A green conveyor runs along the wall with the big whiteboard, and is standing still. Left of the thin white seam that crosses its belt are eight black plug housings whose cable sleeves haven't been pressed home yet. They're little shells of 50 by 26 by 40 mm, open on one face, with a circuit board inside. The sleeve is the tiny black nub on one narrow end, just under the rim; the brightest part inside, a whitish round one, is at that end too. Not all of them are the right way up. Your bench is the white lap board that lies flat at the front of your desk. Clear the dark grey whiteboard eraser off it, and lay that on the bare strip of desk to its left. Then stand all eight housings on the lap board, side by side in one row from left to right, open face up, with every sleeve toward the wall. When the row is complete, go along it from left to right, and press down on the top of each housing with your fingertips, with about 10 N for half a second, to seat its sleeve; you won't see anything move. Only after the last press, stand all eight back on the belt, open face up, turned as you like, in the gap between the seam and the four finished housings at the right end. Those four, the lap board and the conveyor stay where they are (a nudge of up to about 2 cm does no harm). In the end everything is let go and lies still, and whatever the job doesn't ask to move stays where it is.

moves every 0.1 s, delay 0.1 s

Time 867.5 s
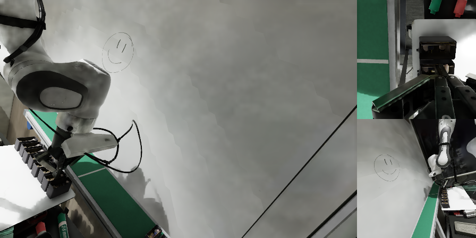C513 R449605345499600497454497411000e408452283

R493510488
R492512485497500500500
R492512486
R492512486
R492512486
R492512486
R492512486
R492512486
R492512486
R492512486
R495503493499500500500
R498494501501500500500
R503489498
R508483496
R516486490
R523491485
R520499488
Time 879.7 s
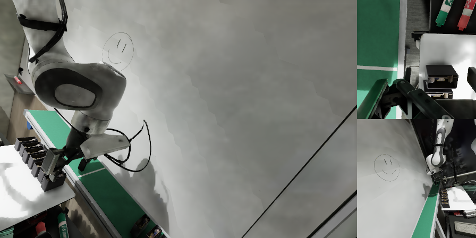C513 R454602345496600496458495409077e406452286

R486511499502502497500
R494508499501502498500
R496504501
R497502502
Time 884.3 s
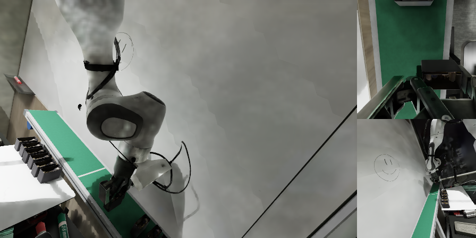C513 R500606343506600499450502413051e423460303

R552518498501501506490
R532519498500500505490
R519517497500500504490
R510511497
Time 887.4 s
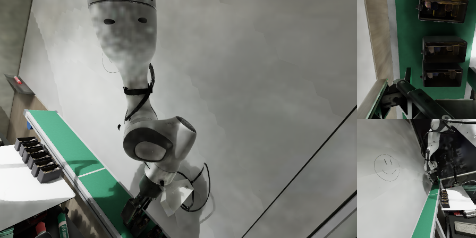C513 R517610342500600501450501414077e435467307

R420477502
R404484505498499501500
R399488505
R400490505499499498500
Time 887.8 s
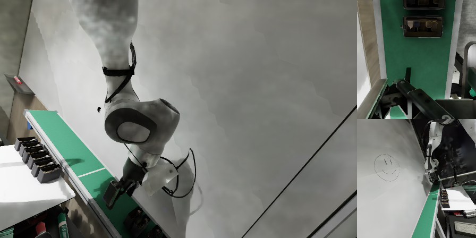C513 R493606346497600499452498412077e423460301

R402491503499499498500
R403491504
R405490504501499498500
R414491504501499497500
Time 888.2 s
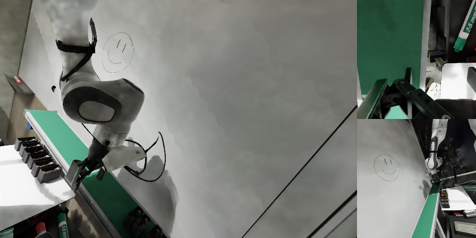C513 R468606348497600497454496411077e413455296

R423492503501499497500
R443496501501500497500
R460500500501501497500
R479500499501501497500
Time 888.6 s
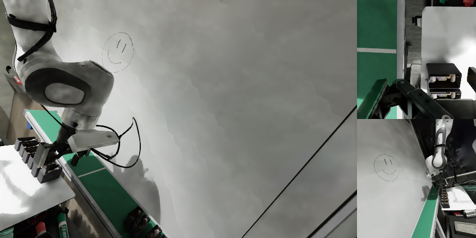C513 R446605350497600497456496410077e405453290

R491500498501502498500
R497498499501501498500
R498497500501501498500
R499497500501501498500
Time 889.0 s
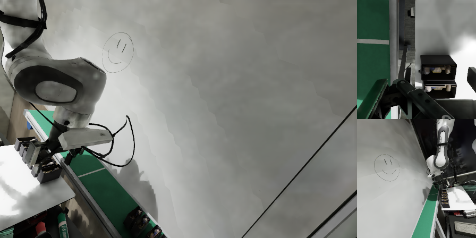C513 R442606350497600496456496411077e403452289

R499497500501501498500
R498497500
R498497500
R499498500
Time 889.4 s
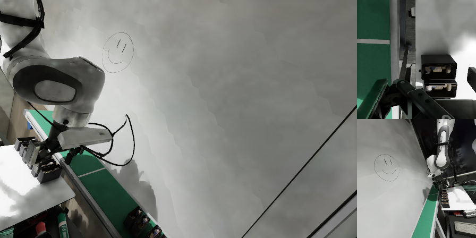C513 R442605350499600497455497411077e403452288

hold
hold
hold
hold
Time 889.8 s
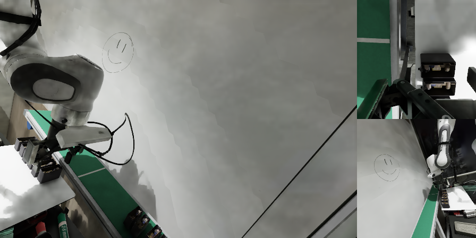C513 R442605350499600498455497411077e402452287

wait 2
R500509500
R500516500500501500500
R500522499
R500525499
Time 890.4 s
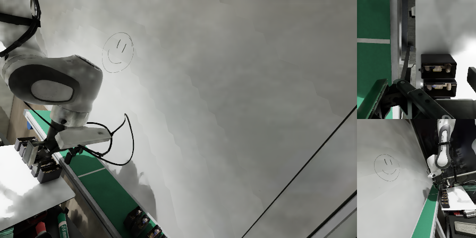C513 R442606350500600498454498411077e403452289

R500520500499501501489
R500514501499501501489
R501508502499501501492
R501505503
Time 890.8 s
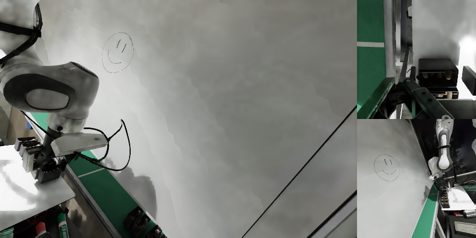C513 R441611349500600498454498411066e406453293

R502503504
R502503504
R502503504
R501503503
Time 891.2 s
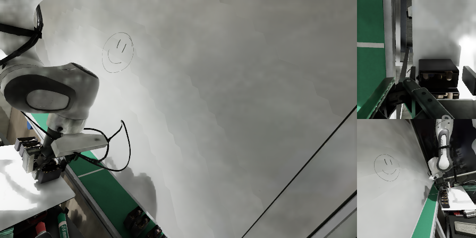C513 R442611349500600498454498411066e406453294

R500502502
hold
R499500501500500500460
R499499500501500500460
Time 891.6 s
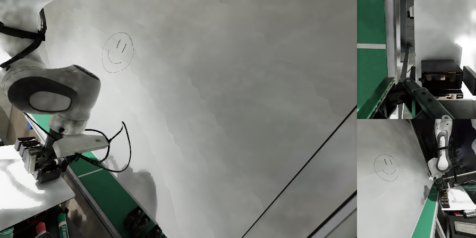C513 R442612350499600497453497412064e407454295

R499499500501500500460
R500498499501499500460
R503492496500499500460
R507485493500499500460
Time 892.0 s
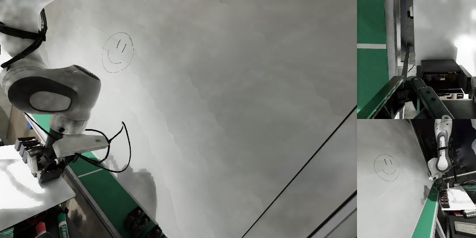C513 R442612350499600498453497412051e407454295

R526482492
R543480491
R565484491500499500490
R579488492500500500490
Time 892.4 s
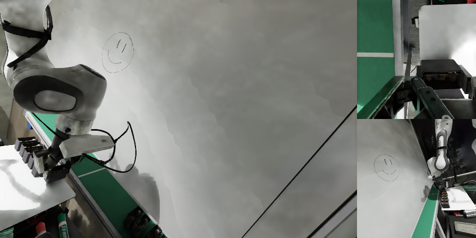C513 R449609350500600499452499412051e407454294

R587494493
R589499494498501501490
R590504497
R590506498498500502490
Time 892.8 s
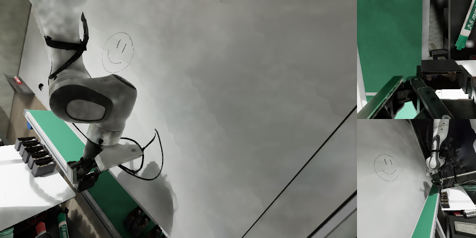C513 R474605348502600501450502413051e414455295

R585509499
R581510498498500502490
R565514497
R550518496498500503490
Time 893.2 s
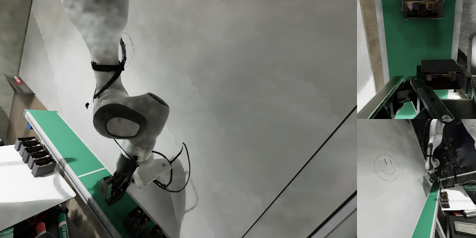C513 R498606348503600501449502414051e424460303

R531518495499499503490
R518517496499499503490
R508511497500498503490
R504505499500499503490
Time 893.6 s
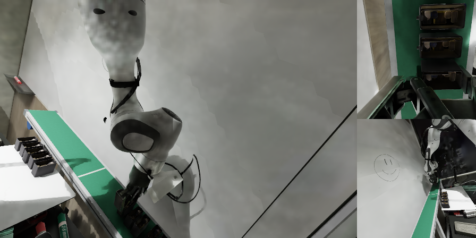C513 R508611346502600500448501414051e431466308

R502501499
R502499498
R501498498
R501499497
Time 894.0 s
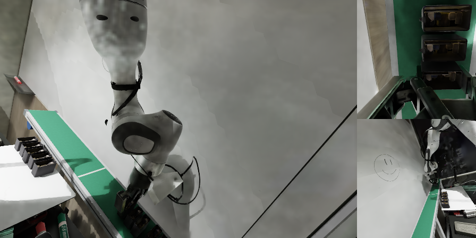C513 R509612347502600500449501414051e433467308

R501499497
R500499498
hold
hold
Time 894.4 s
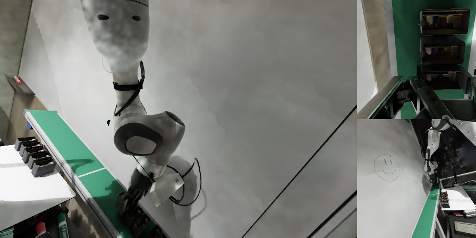C513 R509612346500600500449500414051e433467308

hold
hold
hold
hold
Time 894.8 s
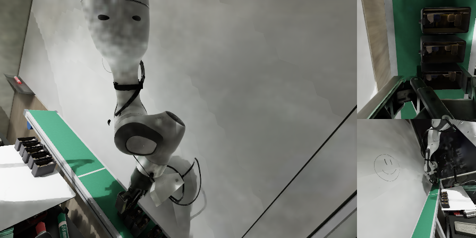C513 R509612346500600500449500414051e433467308

R500502499
R500505499
R500505499500500499527
R500505499500499499527
R501504499500499499527
R501503500500500499518
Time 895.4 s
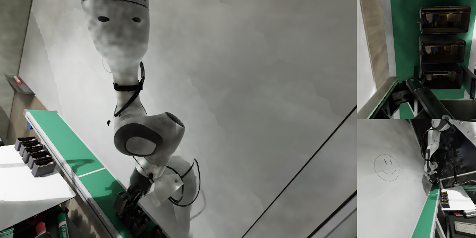C513 R509613346499600500449499414063e434467308

R502502500500500499509
R502501500
R501490499
R500480498
R486473499
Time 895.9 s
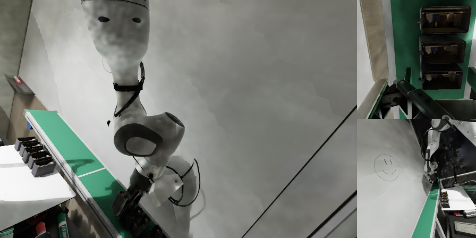C513 R509612346499600500449499414077e433466308

R472468498
R444472499499499500500
R420478499
R404485500498498500500
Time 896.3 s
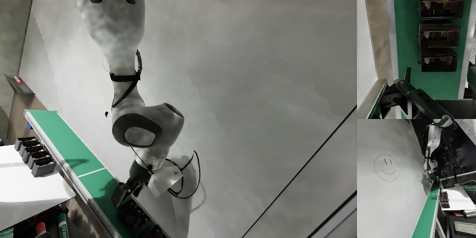C513 R503607348499600501450500413077e428463304

R398489500
R399491500499499497500
R402492500499499497500
R404492499499499497500
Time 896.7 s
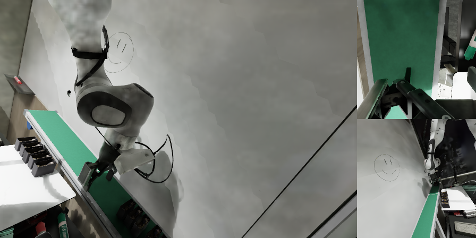C513 R475605351497600498453497412077e416456298

R406492500500499497500
R415493500501499496500
R424494499501499496500
R444497497501500496500
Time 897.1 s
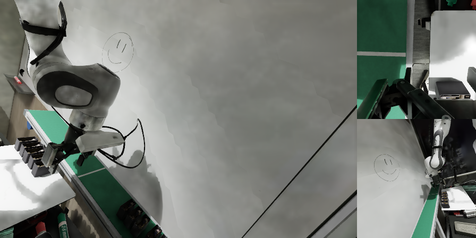C513 R447605353496600497455495411077e406453292

R461501496501501497500
R479501496502501497500
R490501497502502497500
R495499497502502497500
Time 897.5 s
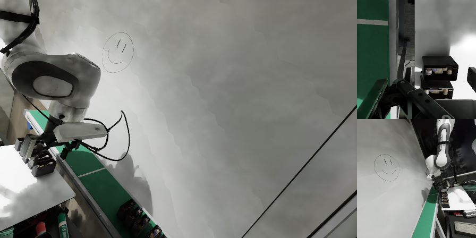C513 R436606353497600496456496410077e401452289

R496498498501502498500
R496498498
R496498499
R496498499
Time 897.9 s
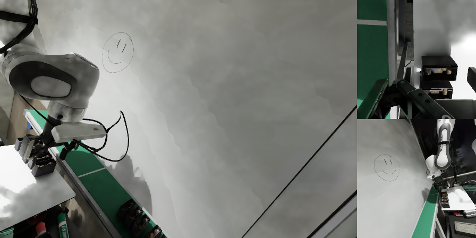C513 R435606353498600497455496411077e401452289

R498498498
R499498498
R501498499
hold
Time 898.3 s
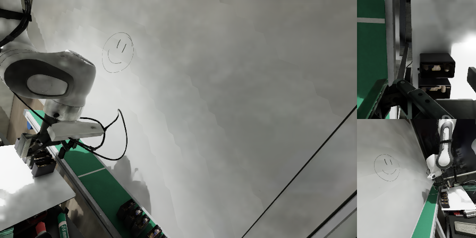C513 R434605352499600497454497411077e400452288

hold
hold
hold
hold
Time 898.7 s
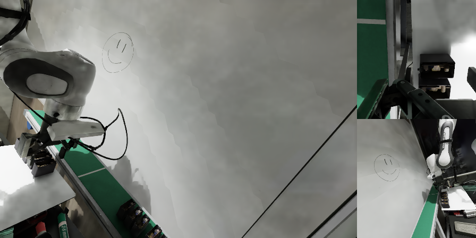C513 R435605352499600498454498411077e400452287

hold
R500509500500499500500
R500517500500498500500
R500522500
R500526500
R501520501499499500489
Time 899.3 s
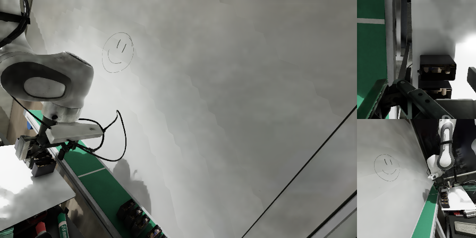C513 R434608352500600498455498411077e402452290

R502514501499499500489
R502508502500499500492
R502504504
R502503504
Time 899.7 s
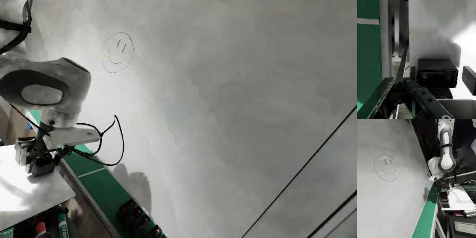C513 R434611352500600498455498411066e404453294

R502503504
R502503503
R502503503
R501502502
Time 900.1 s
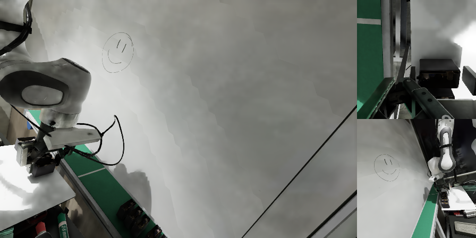C513 R434612352500600498455498410066e404453295

hold
R500500500500500501460
R500499500500500501460
R500498500500500501460
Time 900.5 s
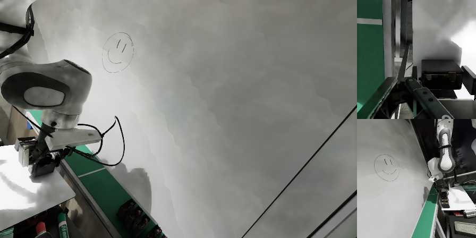C513 R435612353500600498455498410056e405454296

R500498499500500501460
R504492496500500501460
R507485494500500500460
R525482493
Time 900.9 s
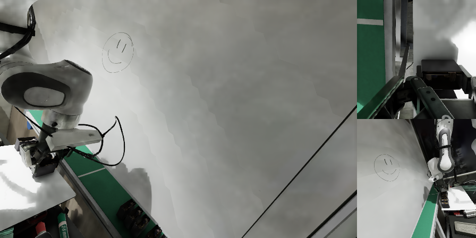C513 R435612353500600498456498410051e405454295

R541480493500501500490
R562483494500502500490
R577488495499503500490
R585493496
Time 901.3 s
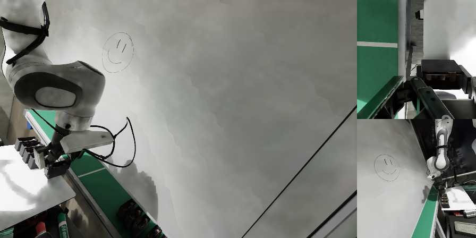C513 R447608352500600500454500411051e406453293

R587499498498502501490
R587504500498502501490
R587506502499503501490
R582509503499503502490
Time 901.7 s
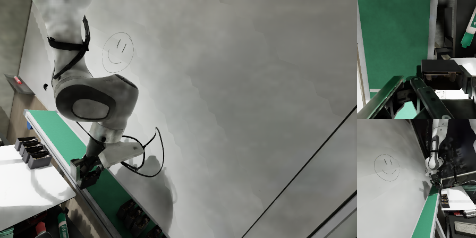C513 R474605351502600501452502412051e414456297

R577510503499502502490
R561514502498502502490
R546518501498501502490
R527518500499501503490
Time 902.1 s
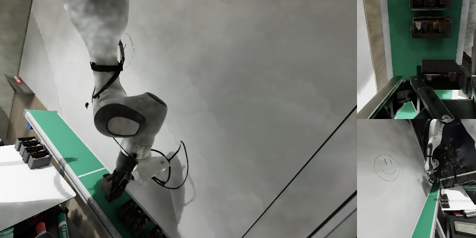C513 R496607351503600501450502414051e424461304

R514517499499500503490
R506511500
R501505501
R499501502
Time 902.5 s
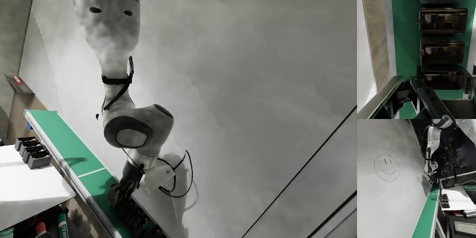C513 R502612350502600499450500413051e430465308

R499499502
R498498502
R498498502
R498499501
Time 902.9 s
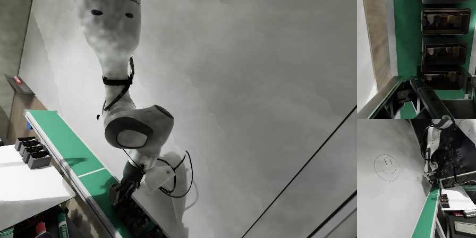C513 R502612351502600500450500413051e430465308

R498499500
hold
hold
hold
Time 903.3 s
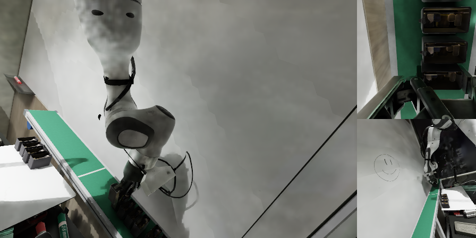C513 R502612351500600500450500414051e431465308

hold
R500501500
R500504499
R500504499500500500527
R500504499500500500527
R500504499500500500527
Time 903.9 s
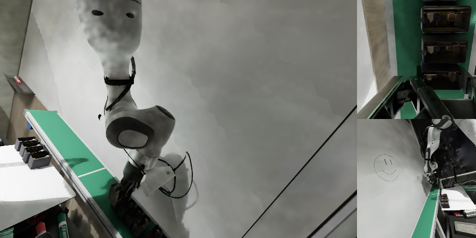C513 R502612351500600500450500414054e431465308

R500504499500500500518
R500503499500500500509
R500502500
R500491499
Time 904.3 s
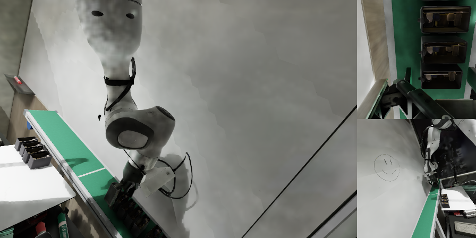C513 R501613351499600500450500414077e431465308

R499480499
R485473499
R471467499
R445472500499499499500
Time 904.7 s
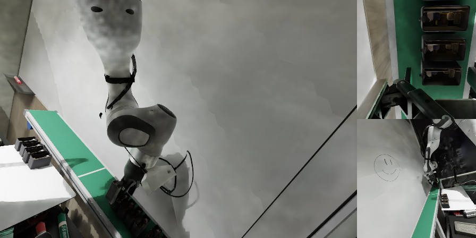C513 R501610351499600501450500414077e429464306

R422478501
R405485501498499499500
R400489501498499498500
R402491501499499497500
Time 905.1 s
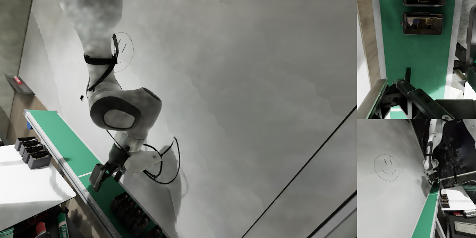C513 R481606354497600499452498413077e419458301

R405492500500499496500
R407492500500499496500
R408492500501499496500
R417493500501499496500
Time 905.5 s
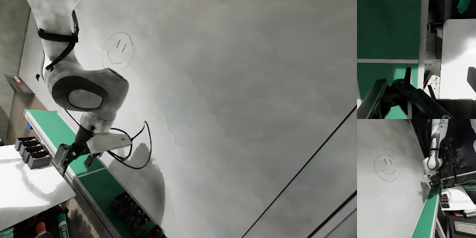C513 R452605356496600497454495411077e408454295

R426494500502500496500
R445498499502501496500
R461502499502502497500
R479502499503502497500
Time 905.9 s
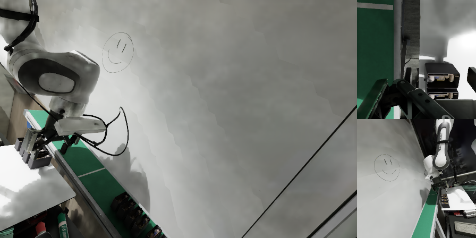C513 R430605357497600495456495410077e401452291

R490501499503502498500
R495499499503503498500
R496499500502503498500
R496498500502503498500
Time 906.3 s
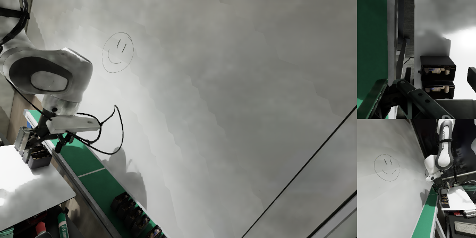C513 R427606357498600496456495410077e400452291

R496498500502502498500
R497498499
R498498499
R500498499
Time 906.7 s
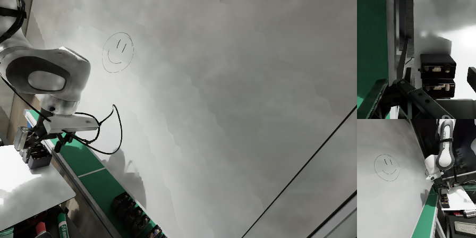C513 R426606357499600497454497411077e399452290

R501498499
R502499499
R502500499
R502501500
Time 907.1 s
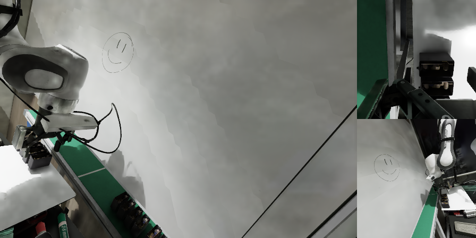C513 R426605357499600498454498411077e399452289

hold
hold
hold
hold
